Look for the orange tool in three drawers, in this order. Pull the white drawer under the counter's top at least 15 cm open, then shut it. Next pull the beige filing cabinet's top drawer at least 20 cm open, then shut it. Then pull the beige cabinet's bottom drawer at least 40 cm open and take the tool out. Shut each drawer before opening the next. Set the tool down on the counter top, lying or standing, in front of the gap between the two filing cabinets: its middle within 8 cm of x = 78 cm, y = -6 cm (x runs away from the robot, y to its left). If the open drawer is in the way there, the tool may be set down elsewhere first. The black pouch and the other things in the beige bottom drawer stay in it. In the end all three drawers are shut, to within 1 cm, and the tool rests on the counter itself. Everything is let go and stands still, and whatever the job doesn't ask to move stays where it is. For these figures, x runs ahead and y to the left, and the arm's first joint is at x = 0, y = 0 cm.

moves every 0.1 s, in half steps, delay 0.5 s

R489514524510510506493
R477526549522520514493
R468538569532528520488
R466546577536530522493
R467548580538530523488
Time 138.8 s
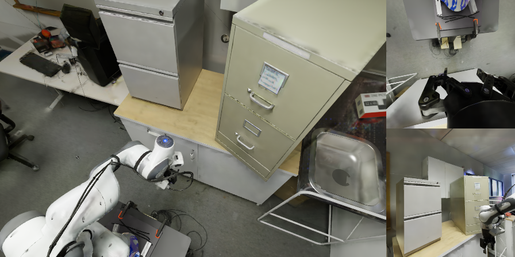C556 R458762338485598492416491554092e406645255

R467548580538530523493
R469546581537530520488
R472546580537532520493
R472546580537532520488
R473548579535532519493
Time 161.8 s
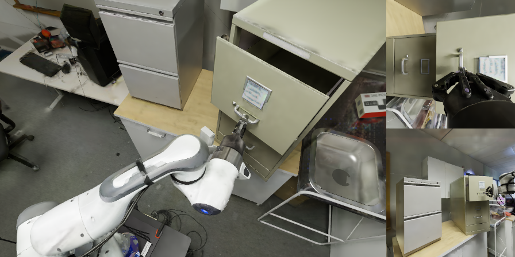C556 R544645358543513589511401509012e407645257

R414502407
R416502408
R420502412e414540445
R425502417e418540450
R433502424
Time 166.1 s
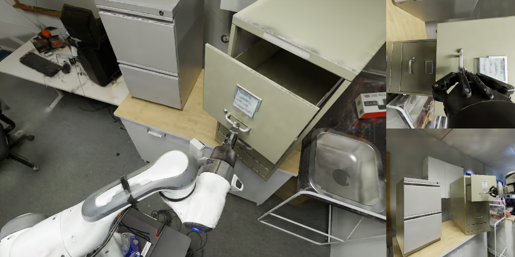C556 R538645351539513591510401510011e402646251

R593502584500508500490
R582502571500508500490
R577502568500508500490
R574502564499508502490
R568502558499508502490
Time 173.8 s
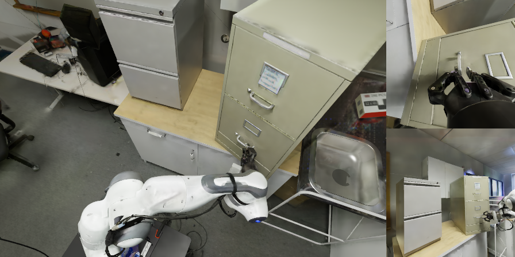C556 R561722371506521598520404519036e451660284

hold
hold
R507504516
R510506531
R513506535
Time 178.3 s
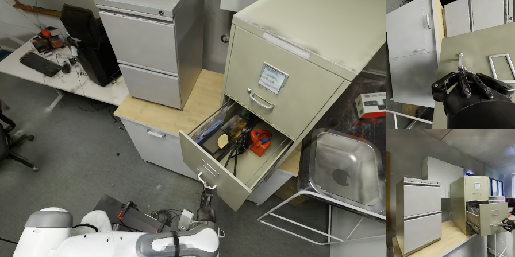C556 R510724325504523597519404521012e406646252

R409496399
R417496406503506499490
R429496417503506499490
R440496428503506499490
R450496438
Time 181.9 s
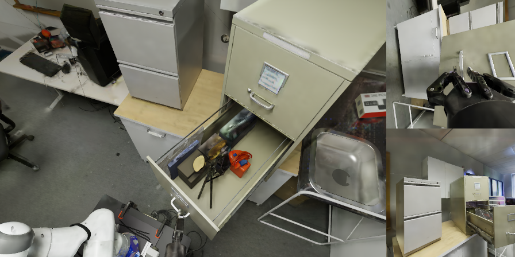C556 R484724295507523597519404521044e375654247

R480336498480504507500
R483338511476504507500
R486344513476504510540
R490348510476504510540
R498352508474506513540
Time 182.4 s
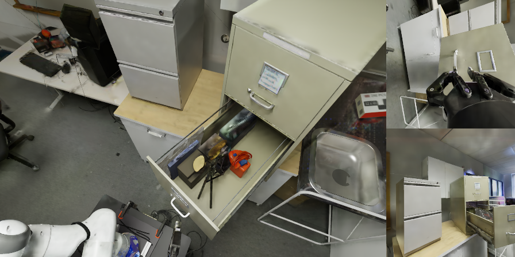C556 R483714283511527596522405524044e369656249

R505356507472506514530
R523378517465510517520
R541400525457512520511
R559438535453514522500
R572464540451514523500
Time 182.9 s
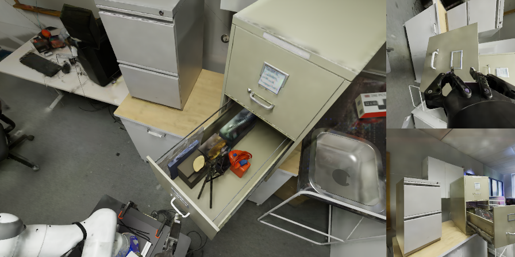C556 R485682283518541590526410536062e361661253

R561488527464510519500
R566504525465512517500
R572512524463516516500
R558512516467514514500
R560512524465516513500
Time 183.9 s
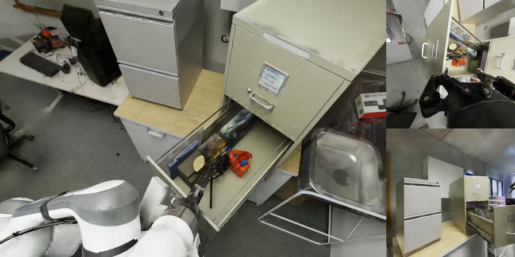C556 R503658297524578558546438564088e379650261

R563510519466516511500
R562508516468516512500
R557508513468516512500
R538506505477512512500
R528506499479512513500
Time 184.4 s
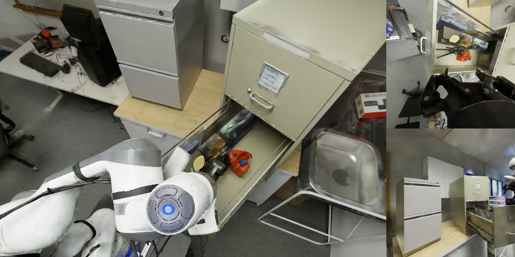C556 R514660304524589538556455570088e390647265

R520506493481510514500
R517504494482510513500
R515504494482508513500
R511506492484508512500
R507506492486508513500
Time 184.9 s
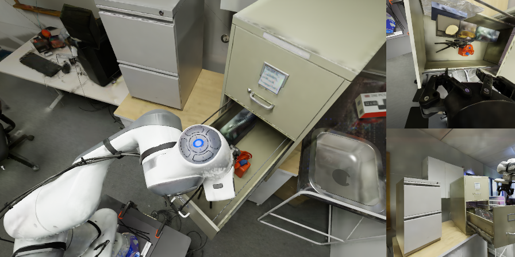C556 R525661311525595521562468571088e405645269

R505506491487508511500
R504506493487506511500
R502506492487506511500
R496506491490504510500
R492504489492504510500
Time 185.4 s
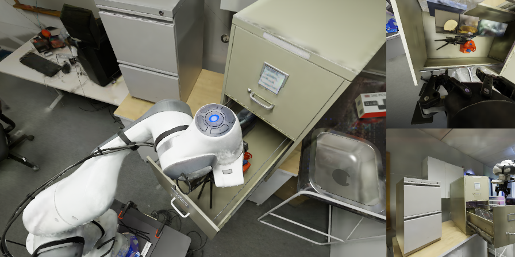C556 R530662313523597511566476571088e414645270

R487504486493502508500
R484504484493502508500
R482506483493502508500
R482506483493502508500
R486506488494502506500
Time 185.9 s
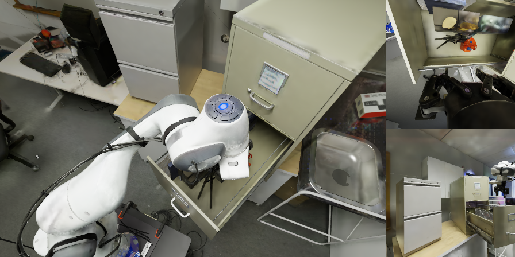C556 R533662314522597507569480570088e420646271

R492504493
R497504498
hold
hold
hold
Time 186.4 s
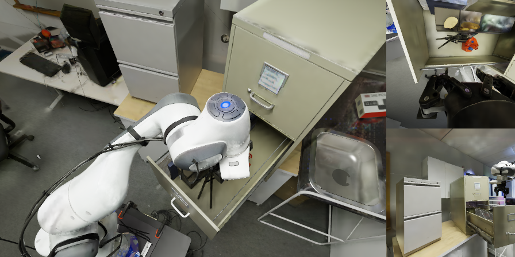C556 R532662313520598505569483570088e421646271

hold
hold
R510506503502500501500e512502500
R536528518506500506500e538508501
R573562538510500510500e576518508
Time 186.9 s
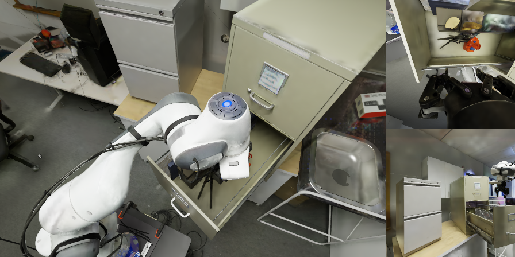C556 R532663312518598503570485570088e423646271

R609604567511500513500e613534524
R635642600510498515500e638552549
R639666629504498514500e643568577
R620668647497498510500e628578596
R593642638494498503500e598576600
R564592607495498497500e562558578
R543536558e532534545
R530496521506500494500
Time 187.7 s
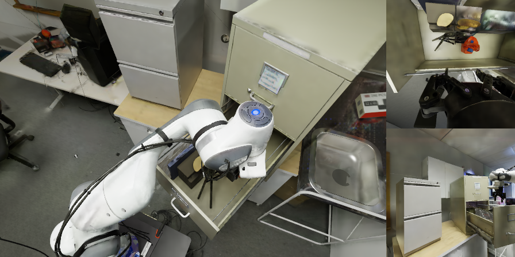C556 R544678321510599506571489570088e435650275

R523478499508502493500
R517478494509502496500
R514486496508500498500
R510492499508500498500
R507494499505500498500
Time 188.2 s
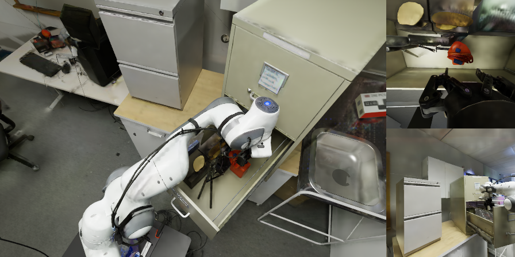C556 R556704342505600498570498572088e451662289

R507498499
R503498502
hold
hold
hold
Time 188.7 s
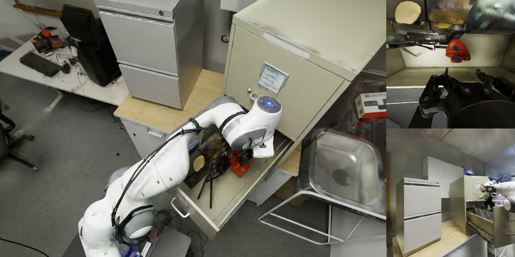C556 R558702342507600501571495570088e452662290

hold
hold
hold
hold
hold
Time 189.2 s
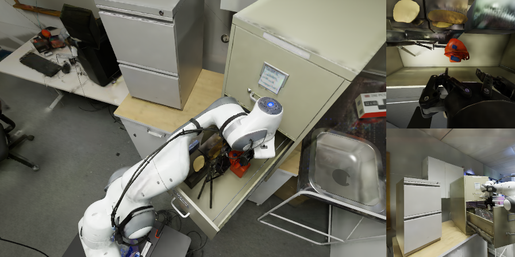C556 R559701342508600502570493571088e452662289

hold
R497532496498500503500
R497562496495502509500
R497586496493504512500
R501594498494504510500
R504590500496504507500
R503578502
R502564501
R499550502
R497538501
R495530502
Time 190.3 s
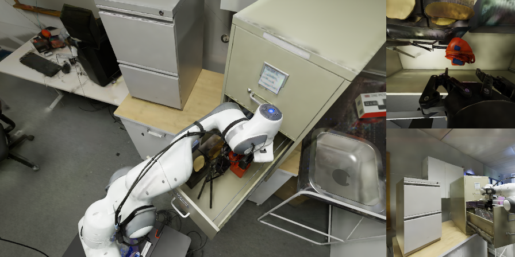C556 R558713341502600499571499571088e452663290

R493522501
R491518500
R492514498
R492512498
R492512498
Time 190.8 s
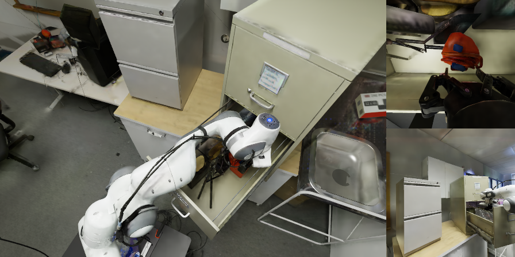C556 R559724341501600499571500570088e452663290

R493508501
R493504501
R493500501500502500460
R493498501500502500460
R493498501500502500460
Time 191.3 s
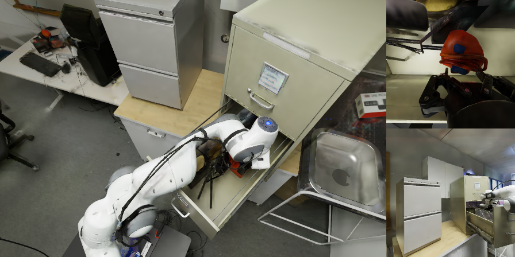C556 R559728341501600499571500570088e452662290

R495498502500502500460
R496498500500502500460
R497498501500502500460
R497498501500502500460
R497498501500502500460
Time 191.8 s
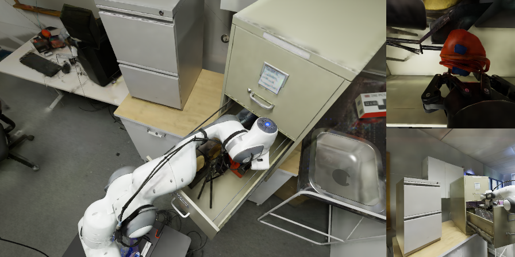C556 R559729341501600499571500570069e452662290

hold
hold
hold
hold
hold
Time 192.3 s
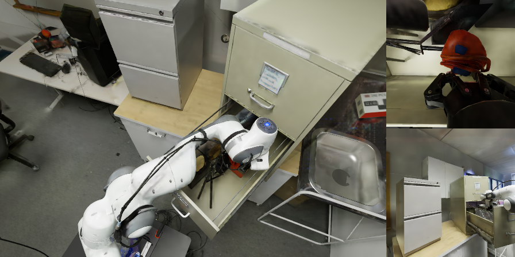C556 R559729341501600499572500570058e451662290

R499498502500500500460
R499498502500500500460
R504490500500500500460
R507480499
R510452499
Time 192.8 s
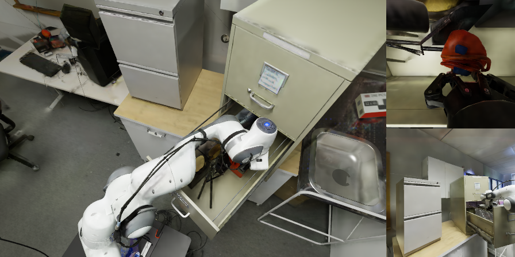C556 R559729341501600499572500569057e451662290

R512426500
R513380501503504499490
R517348503506508497490
R519332503515518490490
R517332507522528485490
R502340513528532483490
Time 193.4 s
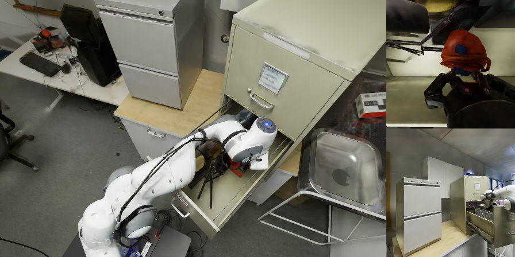C556 R559728341501600499572500569057e451662289

R483340514530534482490
R456346526528532483490
R437352539525528484490
R418368553521522487490
R405382560518518487490
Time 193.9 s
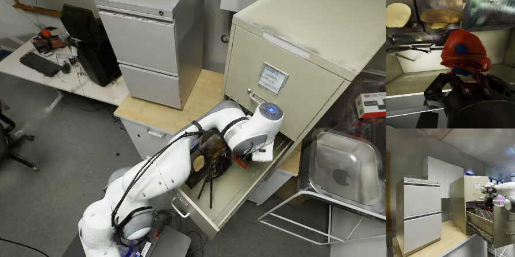C556 R560703343508600505578491562057e450661288

R400396561516516488490
R399404558513514489490
R397408557510512490490
R400408557510512490490
R398408556508512490490
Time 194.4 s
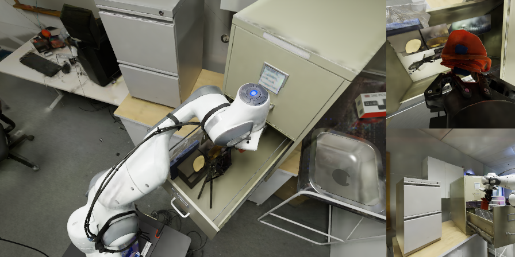C556 R549677349518597517586476545057e440654284

R397410555508512490490
R396410552507512492490
R397406553507512492490
R401402555508512493490
R404398557508512493490
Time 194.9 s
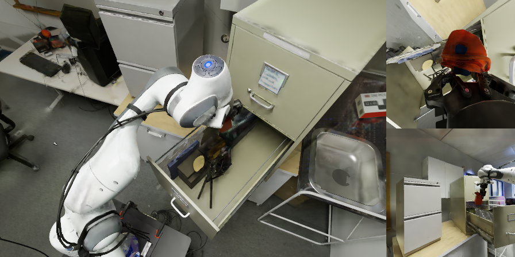C556 R528661362524595522588469536057e428649280

R442422539506510494490
R481446522505508496490
R515468510502506497490
R533480507502504497490
R533484507
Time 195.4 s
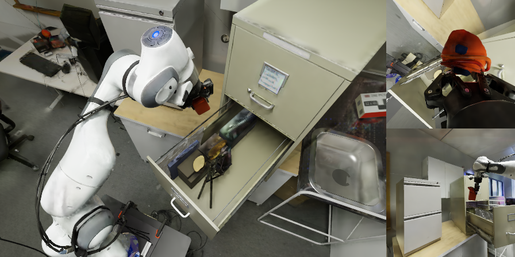C556 R504647374528593524589465530057e421647280

R529482505
R525476505
R515468502505502496490
R506462501507500495490
R498462499507500495490
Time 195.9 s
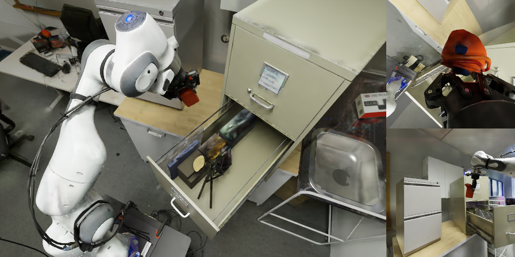C556 R496641377530592525589464528057e421647282

R493470496505498496490
R493482496
R496496500
R497504501
R498508503
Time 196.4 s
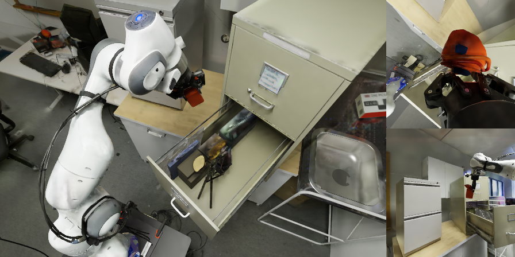C556 R500642378530592524589464526057e424649285

R498508503
R499506502
R497504501
hold
hold
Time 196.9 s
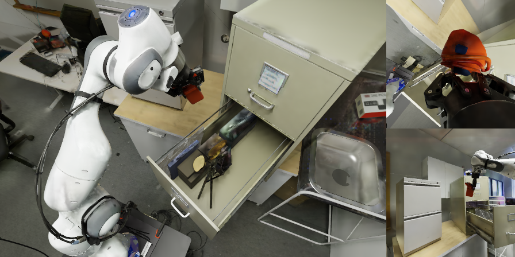C556 R500638378532591526589462526057e424649285

hold
hold
hold
R503510506501500503490e499500497
R511546526498498508490e509504509
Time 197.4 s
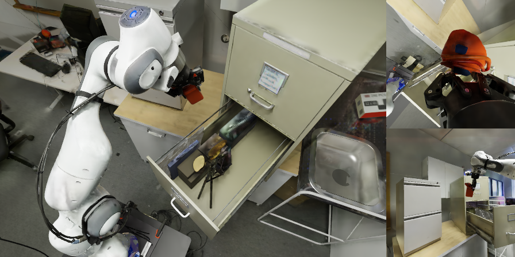C556 R499639378531592525589463527057e424649286

R520598559495496518490e520514530
R529658601492494527490e535526556
R535716636491492534490e546540583
R532670611495494525490e536534570
R525696617493496526490e532544582
R508720617491498529490e526554594
R495758621487500532490e515566609
R498696590490502522490e509554587
R497706583489504517490e497562592
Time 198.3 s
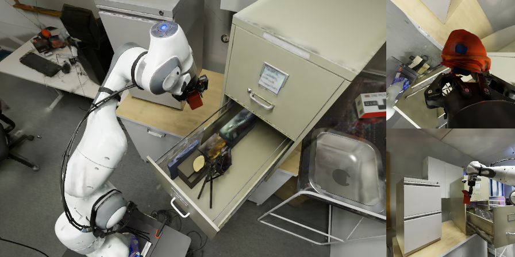C556 R502662390518596520592477531057e427652292

R492704573489506512490e483566593
R489710565489508508490e467572596
R492704555488510500490e454576596
R498676545490510494490e447576587
R505632532494510490490e447566571
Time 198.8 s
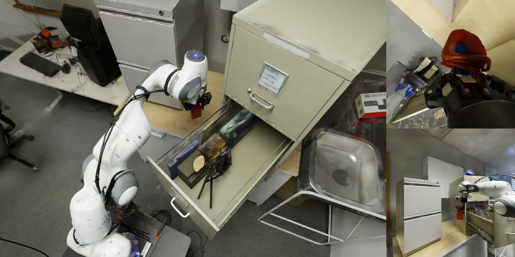C556 R503706409500599510594496533057e431662309

R510586524497508489490e453552552
R511542513500506491490e466532532
R510508506503502495490e482514513
R510490503
R507482499
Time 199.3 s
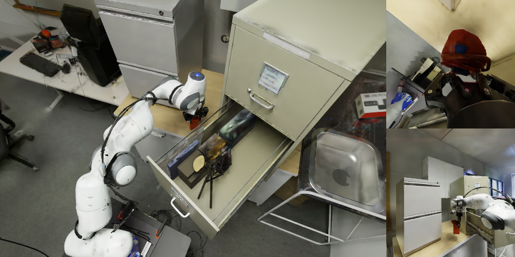C556 R500746420497600501596503528057e426675326

R506482501505502503490
R502486501505502503490
R501486503505502503490
R500488500
R498492499
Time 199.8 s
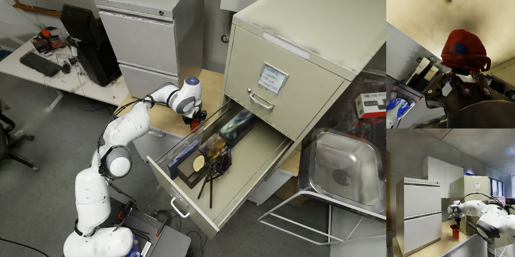C556 R501757422503600498596498527057e420681332

R497496498
R494498499
R495500497
R495500497
R497500496
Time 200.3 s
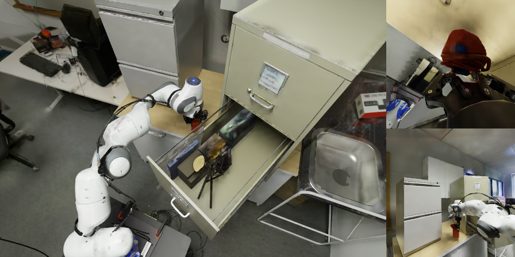C556 R502755422502600500597498526057e420681332

R497498496
R498498499
R498496499
R498496499
R498498499
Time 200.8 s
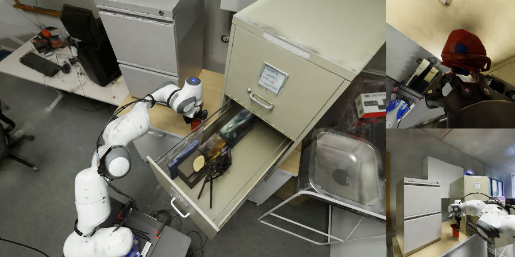C556 R501755423502600501597498526057e420681332

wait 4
R499514506497500501490
R501526510496500503490
R503534515
R509534517495500502490
R514536517
R516532516
R516532516
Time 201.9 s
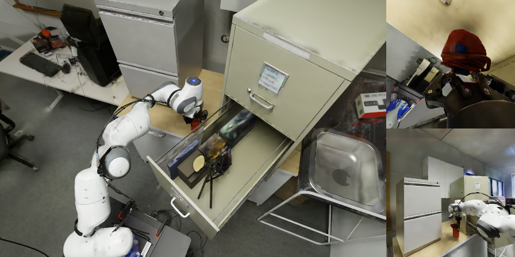C556 R501755422502600500597498526057e420681332

R515530515
R515528515
R516528516
R516524516
R519520515
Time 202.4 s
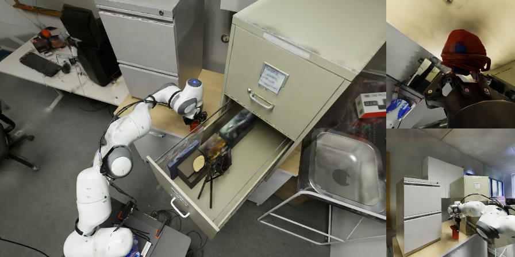C556 R500759423499600499597501526057e421683333

R519516515
R518514517
R518512517
R518512517
R519512515
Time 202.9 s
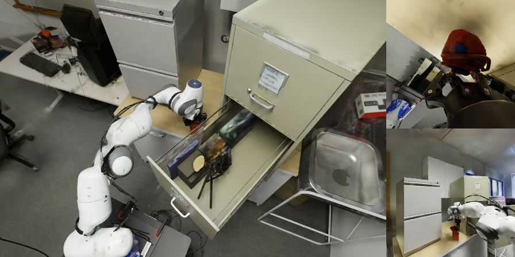C556 R500762423499600498597502526057e421684334

R516510513
R510508508
R504506505
R499506502
R498506499
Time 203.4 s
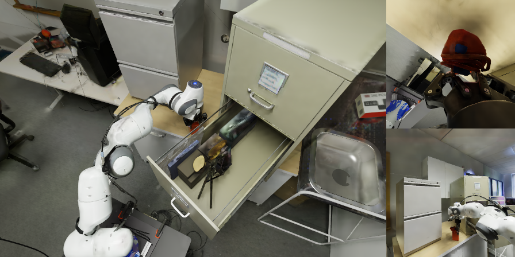C556 R501763423499600498596501526057e422685334

R498506499
R498506499
R498506499
R498506499
R498506499
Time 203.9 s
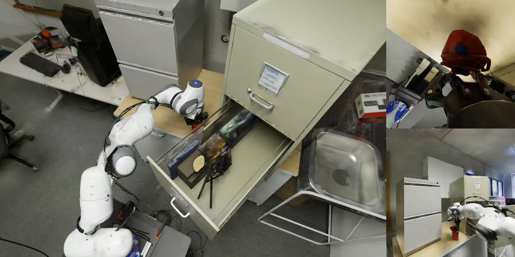C556 R502763425500600498596500526057e423687335

R498506499
R498506499
R498506499
R498502499500500500523
R499498497500500500523
R499498497500500500523
R498498495499500502515
R503486474499500502506
R507478454
R512458433
R512438417
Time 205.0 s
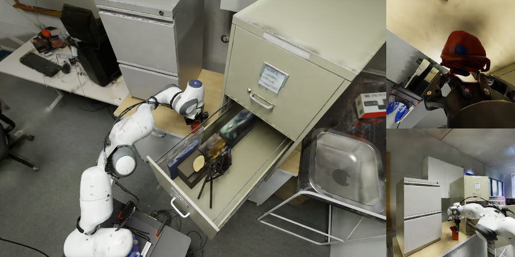C556 R502763425501600499597499526069e423687335

R506420414498496503460
R499412415497494505460
R490434431497494505460
R483458445496494507460
R478480453493494508460
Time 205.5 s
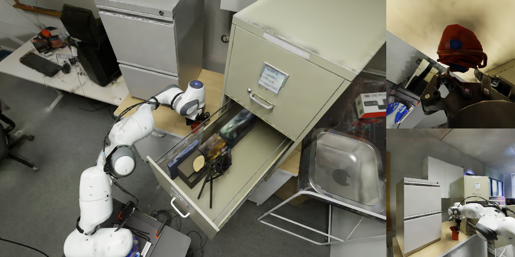C556 R505762423502600499597498524080e423685334

R479492459493494508460
R480494462492494507465
R482492463492494507476
R485490469494494506487
R489488478498496503500
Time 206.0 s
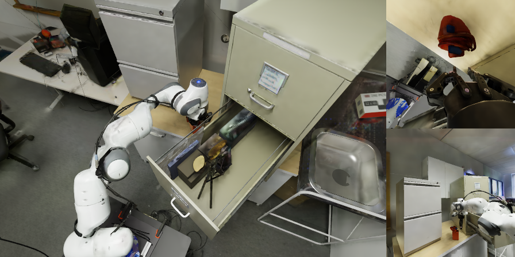C556 R508750416503600501597496523040e421678329

R493492487
R496496495
hold
hold
R503504502
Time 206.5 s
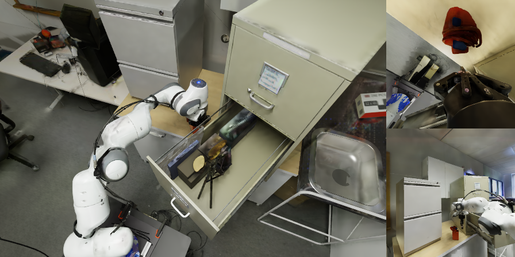C556 R506750412501600498597499525000e420677329

R505502503
R505502503
R505502503
R505502503
R505502503
